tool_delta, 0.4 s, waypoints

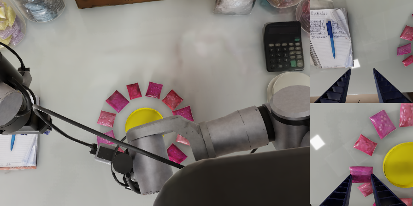R -48 881 89, -21 98 5, 27 0 96, 40. L -292 797 162, 0 100 0, 100 0 2, 51. Camera 919, 0 96 28, 100 0 0

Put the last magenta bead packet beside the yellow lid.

R499498522500499497513 L500500500500500500501
